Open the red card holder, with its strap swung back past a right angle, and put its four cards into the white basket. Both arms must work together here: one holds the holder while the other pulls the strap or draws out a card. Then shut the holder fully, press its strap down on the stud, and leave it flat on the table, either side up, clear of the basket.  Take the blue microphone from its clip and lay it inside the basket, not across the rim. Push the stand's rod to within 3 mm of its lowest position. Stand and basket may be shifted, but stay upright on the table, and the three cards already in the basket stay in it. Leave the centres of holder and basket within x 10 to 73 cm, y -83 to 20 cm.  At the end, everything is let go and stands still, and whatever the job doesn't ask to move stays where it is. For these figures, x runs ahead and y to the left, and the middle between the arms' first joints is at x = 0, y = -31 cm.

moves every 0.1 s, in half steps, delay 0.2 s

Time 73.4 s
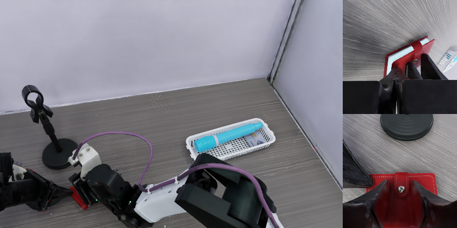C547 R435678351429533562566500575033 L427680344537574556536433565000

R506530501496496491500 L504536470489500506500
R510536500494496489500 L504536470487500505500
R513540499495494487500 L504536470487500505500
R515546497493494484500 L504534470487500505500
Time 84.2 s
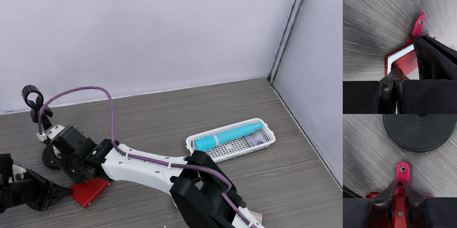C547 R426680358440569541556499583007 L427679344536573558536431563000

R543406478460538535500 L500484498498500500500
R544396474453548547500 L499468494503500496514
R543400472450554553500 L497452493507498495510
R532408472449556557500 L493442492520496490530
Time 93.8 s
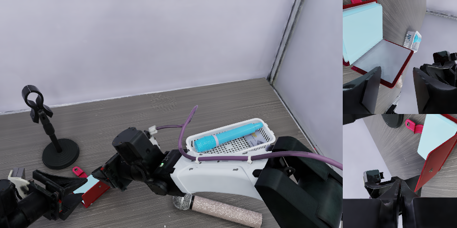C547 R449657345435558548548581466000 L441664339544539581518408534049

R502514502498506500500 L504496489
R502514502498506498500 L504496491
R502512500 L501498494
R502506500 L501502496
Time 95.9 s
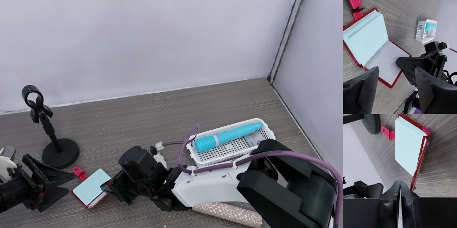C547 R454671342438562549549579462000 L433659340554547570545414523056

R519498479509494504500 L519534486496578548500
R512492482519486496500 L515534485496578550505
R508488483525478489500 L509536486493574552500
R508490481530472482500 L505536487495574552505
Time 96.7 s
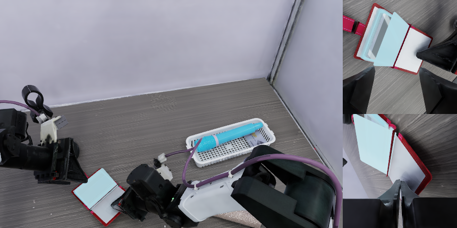C547 R460681335440564547561575476000 L437664344558575532582448476067

R517510487513490497500 L490530490492570556500
R510506492510494502500 L486526487491552541500
R510510492508496502500 L483522484490532527500
R509510494506496499500 L481516482489514512500
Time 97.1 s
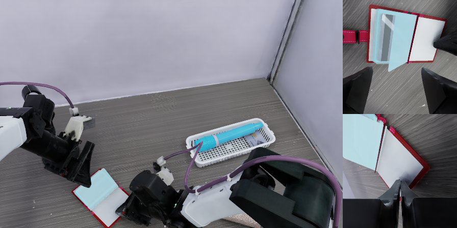C547 R462684332440565547566573484000 L439666345544588516580469448073

R508510493505496497500 L482512490492506507500
R508510493503496496500 L487510495493504503500
R508510493503496496500 L490510498493502503500
R508510493503496496500 L492508498
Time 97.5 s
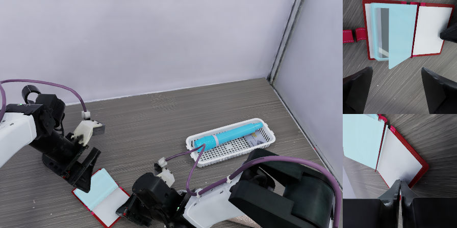C547 R462684332439563548565575485000 L439668343539592510576475440073

R508510493503496496500 L492506498
R507510495503496495500 L494502499
R507510495
R507510495
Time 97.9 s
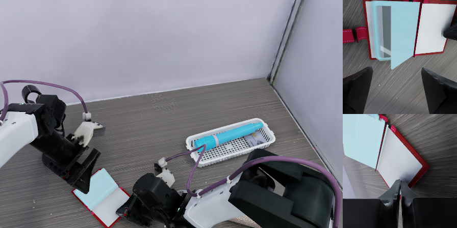C547 R462684332438562548565575487000 L438669343538592508576474440073

R507510495
R507510495
R507510495
R507510495
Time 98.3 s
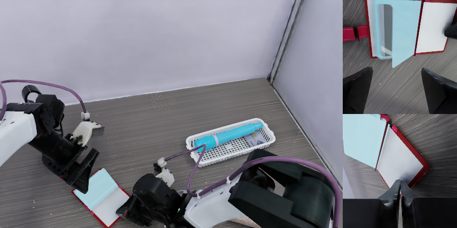C547 R462684332438562548565575489000 L437669343538592508576474440073

R507510495
R507510495
R507510495
R507510497
R507508497
R507508497
R505508497
R505508497
R505508497
R505508497
R505508497
R505508497
R505508497 L500516502
R505506497 L498528502500502498500
R505506497 L496534501
R503506496 L494538501
R502506498 L494538499
R504506499 L494532499
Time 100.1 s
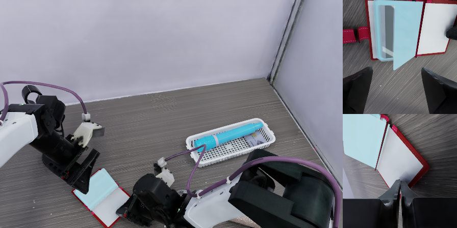C547 R462684332438562548565575489000 L437670344538592507576474440073

R502504498 L494530499
R503506496 L496530497
R505506497 L497528495
R504506499 L497530495
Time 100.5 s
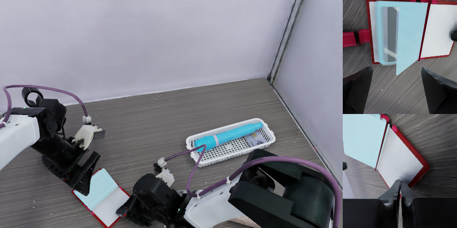C547 R462684332438562548565575489000 L437673344538592507576474440073

R502506498 L497532495
R503506496 L497528495
R503506496 L495524495
R504506499 L496518497
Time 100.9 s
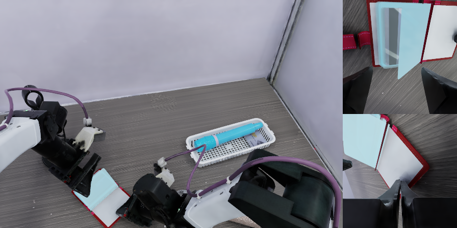C547 R462684332438562548565575489000 L437676344538592507576474440073

R504506499 L497516495
R504506499 L497514495
R503506496 L495514493
R503506496 L497512495
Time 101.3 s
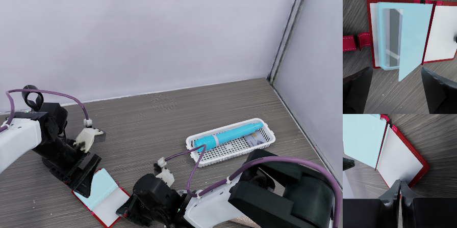C547 R462684332438562548565575489000 L437676344538592508576474440073

R504506499 L498508498
R502504498
R502504498
R502504498
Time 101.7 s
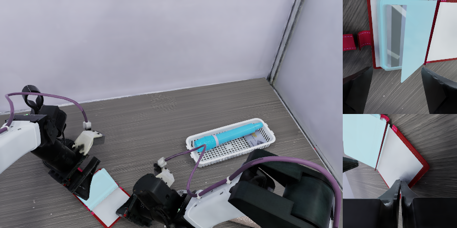C547 R462684332438562548565575489000 L436678344538592507576474440073

R502506498
R503506496
R502504498
R509516494495502493500
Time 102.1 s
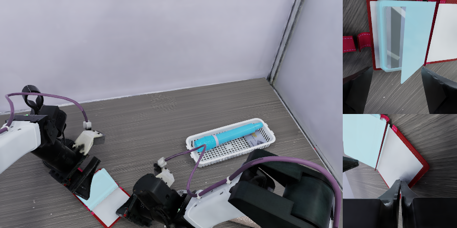C547 R462684332438562548565575489000 L437678344538592507575474440073

R516528491494502489500
R521540488491502484500 L500500498500500502496
R528552483490502480500
R535562481487502475500 L500500498500500502495
R540574476486502470500
R544580474484502468500 L511498498500504500500
R547586473483502466500 L519498496500506500500
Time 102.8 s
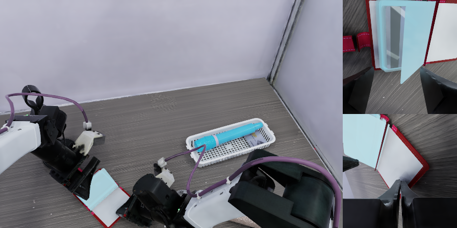C547 R462684332438562549565575488000 L437678344538592507575473440069

R547586473483500466500 L527498496500508500500
R547586473483500466500 L532498494500510500500
R547586473485500466500 L539498492500512500500
R547586473485500466500 L539498492500512500500
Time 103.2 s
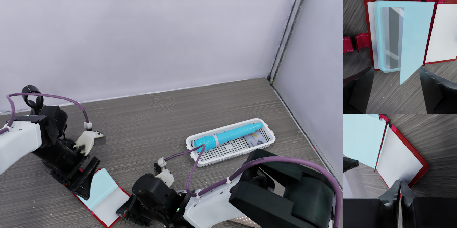C547 R462684332439562548566574488000 L438678343538592507575473439068

R547586473484500468500 L537498491500512500500
R547586473484500468500 L537498491500512500500
R547586473484500468500 L530498492500508500500
R547586473484500468500 L526498493498506500500
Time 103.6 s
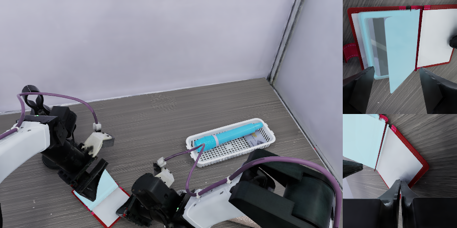C547 R462684332439563548566574487000 L442678343538592505572474435068

R547584473484500468500 L526498493498506498500
R546582475486500469500 L524496493498506498500
R535566479489500475500 L524496493498506498500
R526548483492500482500 L524496493498506498500
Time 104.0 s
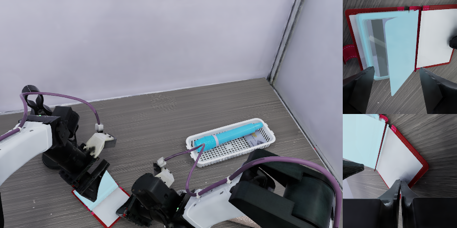C547 R462684332439563548566574487000 L442679343537593505572475435068

R517530489494502489500 L524498493498506498500
R505514495497502495500 L524496493499506496500
R506494493498502498500 L524496493499506496500
R506476491500502502500 L524496493499506496500
R516458483499504506500 L524496493499506496500
R521444480498506512500 L524496493499506496500
R518436483499506516500 L524496493499506496500
R500420498503510527500 L524496493499506496500
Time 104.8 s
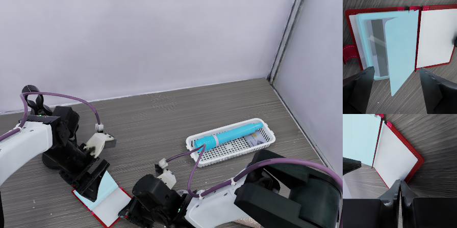C547 R466684329441566547569571486000 L442679343537593505571475435068

R486412509505512534500 L524496493499506496500
R474404515508512539500 L524496493499506496500
R467400522509512543500 L524496493499506496500
R460394526511514545500 L524496493499506496500
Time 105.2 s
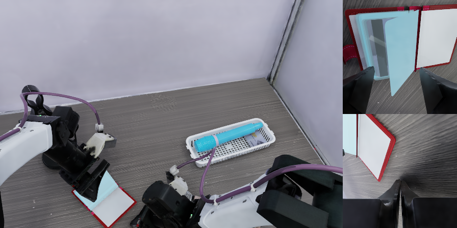C547 R473685324445570545572567482000 L442679343537593505571475435068

R457390530513514548500 L524496493499506496500
R453384531512514550500 L524496493499506496500
R453382531514514550500 L524496493499506496500
R448382534515512548500 L524496493499506496500
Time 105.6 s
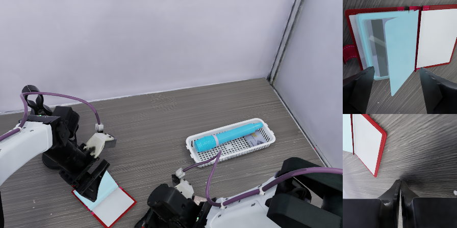C547 R476684322446571545571567479000 L442679343537593505571475435068

R444388535517510546500 L524496493499506496500
R444392535515510546500 L524496493499506496500
R444396535515508544500 L524496493499506496500
R444396535515508544500 L524496493499506496500
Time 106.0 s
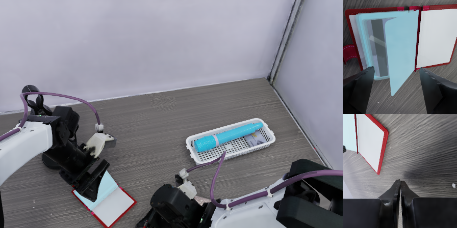C547 R477682322445570545569569477000 L442679343537593505571475435068

R444396535515508544500 L524496493499506496500
R446400534516506542500 L524496493499506496500
R451414531515506536500 L524498493499506496500
R460434524513504527500 L524496493499506496500
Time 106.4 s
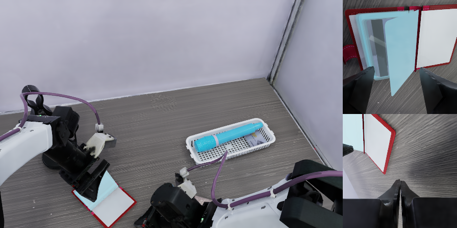C547 R475679323442567547565572476000 L442679343537593505571475435068

R467452520512502521500 L524496493499506496500
R472462517509500516500 L524496493499506496500
R479470512508500512500 L524496493499506496500
R486482507505498507500 L524496493499506496500
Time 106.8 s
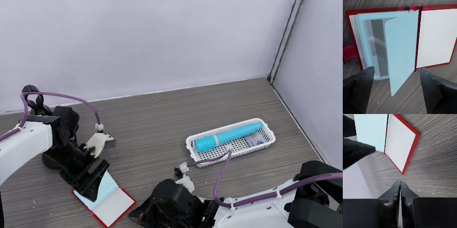C547 R472673325437559551557579478000 L442679343537593505571475435068

R496496501 L524496493499506496500
R500504498 L524496493499506496500
R503508496 L524496495499506496500
R503508496 L524496495499504496500
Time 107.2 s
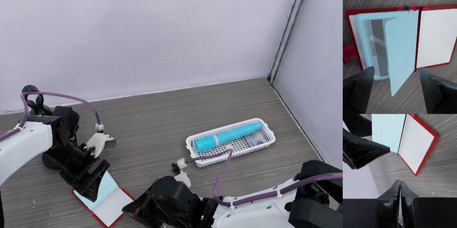C547 R469669327434554553552583480000 L442679343537593505571475435068

R503508496 L524496495499504496500
R503508496 L522496494499504496500
R503508496 L522496494499504496500
R503508496 L520496494
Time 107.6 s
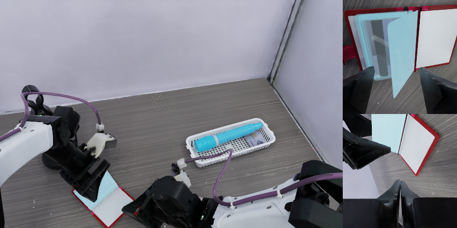C547 R469669327434554553552583480000 L443679343537593505571475434068

R503508495 L520498494
R503508495 L519498496
R503508496 L517498495
R503508496 L517496495
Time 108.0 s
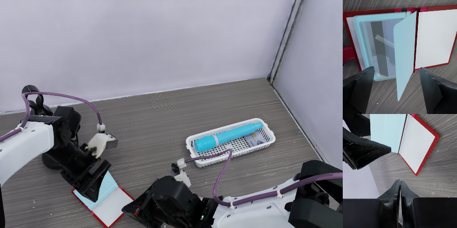C547 R469669327434554552552583480000 L443679342537593505571475434068

R502508498 L517498495
R502508498 L517498495
R502506498 L517498495
R502506498 L515498495
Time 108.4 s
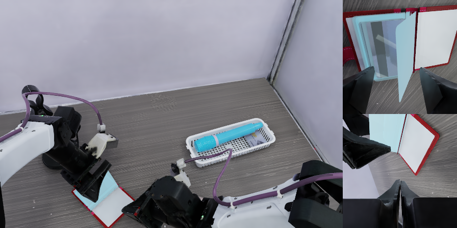C547 R469669327434554552553583481000 L443679342537593505571475434068

R502504498 L515498495
R489524512500496490500 L513496497
R477546522502492480500 L509496498
R465562530503488474500 L505496497499500496495
R466564534505486475500 L500496498499498496495
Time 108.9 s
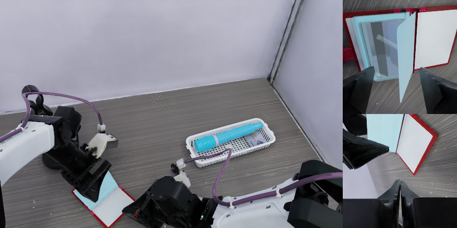C547 R469670327435556551555581481000 L443679342537593505571475434068

R480556527504490480500 L498496500499496496494
R492548519504492489500 L492496500
R498538508503496495500 L487498501
R501528506 L487498501
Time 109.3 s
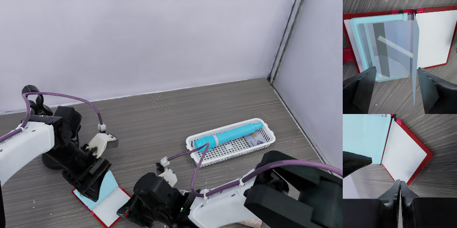C547 R464681330439563548566574485000 L444678342538592505570474434062

R505522505500500498500 L490498500
R512534500498500491500 L490498500
R521546496495500487500 L490498500
R528556494493500482500 L490498500
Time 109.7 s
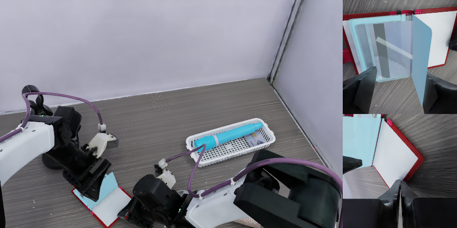C547 R464684330439564547567573487000 L444678342539592505570474433061

R535566489490500478500 L490498500
R542578486489500473500 L492498500
R546584483488500471500 L498498500
R551590482486500469500 L504498499
R551590482486500469500 L513498497500504502500
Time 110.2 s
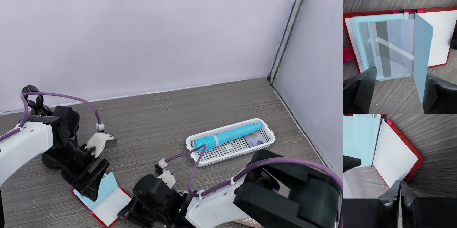C547 R464684330439564547567573487000 L443678343539592505571474434061

R551590480486500469500 L519498496
R551590482489502467500 L519498496
R551590482489502467500 L515498499
R549588482488502469500 L513498499
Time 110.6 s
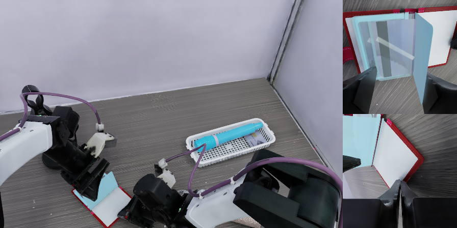C547 R464684330439564546567573487000 L443678343539592505571474434061

R549586482488502469500 L511498498
R539568488491502476500 L511498498
R528552492493502482500 L511498498
R519534498496502489500 L510498500
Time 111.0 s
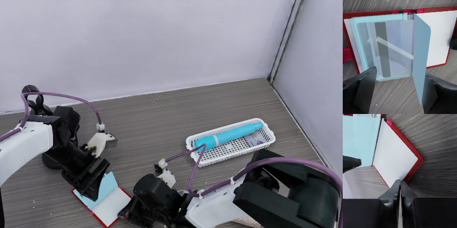C547 R464684330439564546567573487000 L444678342539592505570474434061

R510516502501502496500 L506498499
R510498500502502498500 L506498499
R511478498504502501500 L504498501
R520462492503506507500 L504498501
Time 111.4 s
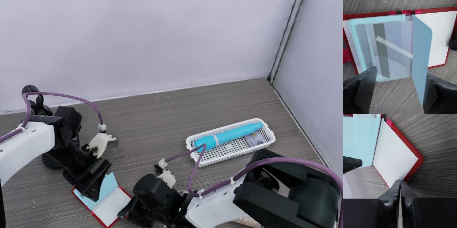C547 R464684330439564546567573487000 L444678342538592505570474433061

R527448487500508510500 L504496501
R531440486500510512500 L502496500
R526440491499512516500
R524452493499514516500 L498496502
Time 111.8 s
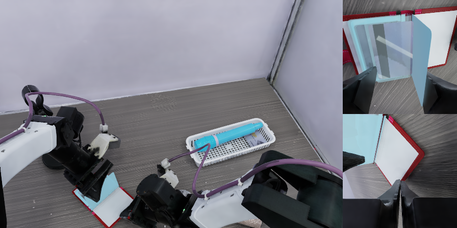C547 R466681329438563547566574487000 L445678342538592504570474433061

R524468493497514514500 L498498502
R520472494497512514500 L498498502
R515468497499512516500 L498498502
R511462498501512516500
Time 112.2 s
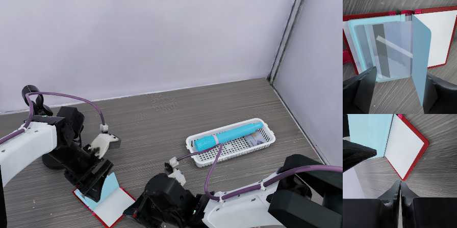C547 R469676327437561548562577484000 L445678342538592504570474433061

R508460500500512518500
R508460500501510516500
R506466501501510515500
R506472501501508513500
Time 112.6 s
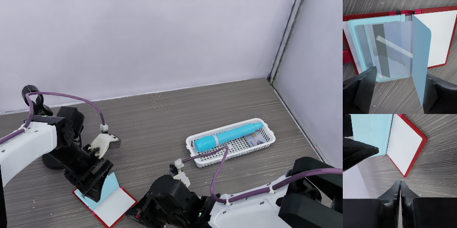C547 R471673327436559549559579482000 L445678342538592504570474433061

R504478503502508511500
R504482503502506509500
R504480503502506509500
R504480503502506509500
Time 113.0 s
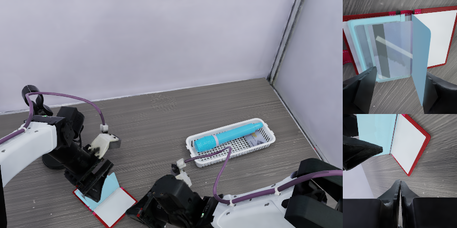C547 R471672326435558549557580481000 L445678342538592504570474433061

R504482503502506509500
R500486502503504507500
R500492502
hold
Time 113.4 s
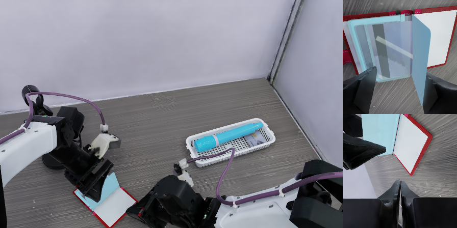C547 R471670327435556551554582480000 L445678342538592504570474433061

hold
R502504498
hold
L501486494500496500510
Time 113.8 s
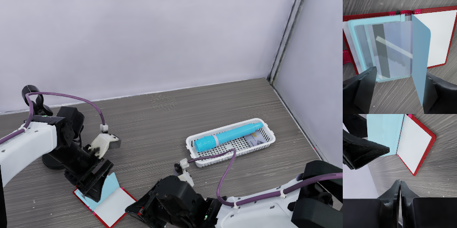C547 R471669327434554552553583480000 L445678342538592504570474433061

L503474486500492500510
L514466474500490500511
L524460464502490500500
L536464454502492502496
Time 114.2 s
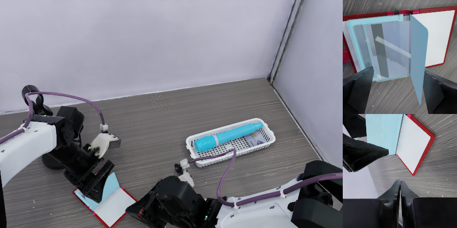C547 R471669327434555552553582480000 L446677342539592504570473434071

L544472454500494502495
L534484466
L526498475499494504489
L519506479501494504489
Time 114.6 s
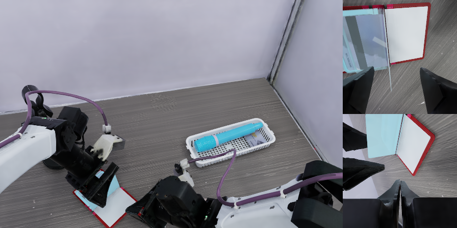C547 R471669327434555552553582480000 L452671335540592505571473435069

L519510479501494504492
L517506489505494503500
L513506499507494504490
L505510503507494504490
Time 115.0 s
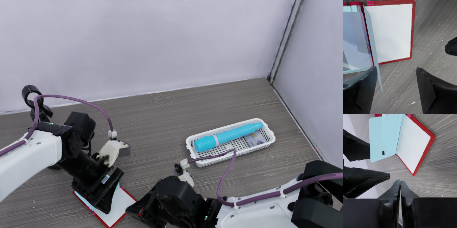C547 R471669327434555552553582480000 L455672330540592502571471436059

L504514503507496506493
L504516501507496506500
L506518501507496506500
L504514503507496506500
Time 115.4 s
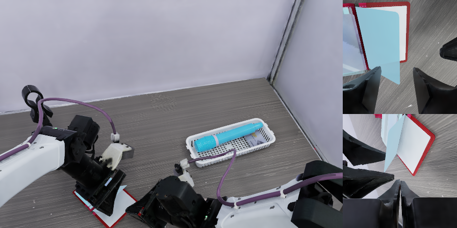C547 R471669327434555552553582480000 L457673329540592503572470437049

L498508508507496506500
L496504511507496506500
L494502509507496506500
L494502509507496506500
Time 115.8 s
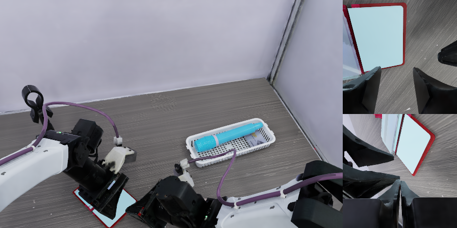C547 R471669327434555552553582480000 L459675328540591502572470437049

L494502509507496506500
L494502509507498506500
L495502505505498505500
L495502503
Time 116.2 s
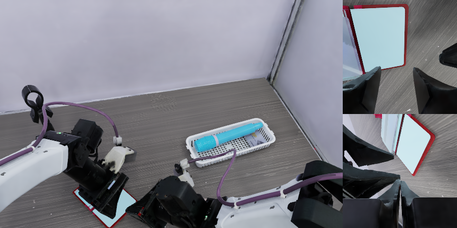C547 R471669327434555552553582480000 L458675329540592504572471437049

hold
hold
hold
hold
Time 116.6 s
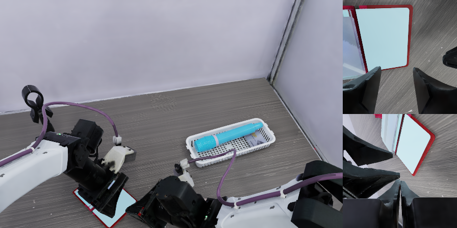C547 R471669327434555552553582480000 L458675329538592506574474437049

hold
R495502503500502502514 L480490518498502500492
R492504507500502502505 L460478537498502500492
R492504507 L462478535498502500494
R477514520498506512500 L449484547498502498490
